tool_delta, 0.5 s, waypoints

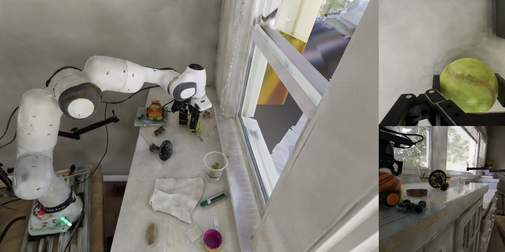R 29 727 821, 0 100 0, 21 0 98, 62. Camera 753, 0 66 75, 100 0 0

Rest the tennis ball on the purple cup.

R496479452501500500460
